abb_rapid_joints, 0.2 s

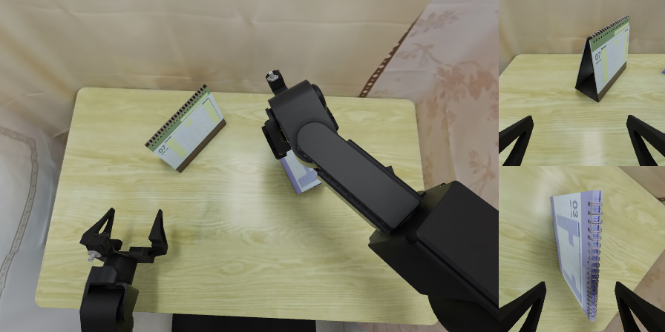R joints -80 14 88 -58 -67 -22 89, 601 -125 192, 11 -24 -96, 39 -88 26, 74. L joints -2 -5 1 113 5 0 -43, 445 219 140, 93 -2 -36, -3 -100 -1, 99. Camera 431 -21 671, 22 0 -98, 0 -100 0
T_ROB_R: MoveAbsJ [-79.6,13.9,88.1,-58.5,-67.4,-21.6,89.4], vmax, fine, tool0;
T_ROB_R: g_MoveTo 73.9;
T_ROB_L: MoveAbsJ [-1.7,-5.1,0.8,113.1,5.0,0.1,-42.8], vmax, fine, tool0;
T_ROB_L: g_MoveTo 98.8;

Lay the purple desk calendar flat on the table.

T_ROB_R: MoveAbsJ [-80.8,14.0,89.8,-57.5,-69.0,-21.2,88.8], vmax, fine, tool0;
T_ROB_R: g_MoveTo 75.1;
T_ROB_L: MoveAbsJ [-1.4,-5.3,1.0,113.1,5.3,0.0,-42.9], vmax, fine, tool0;
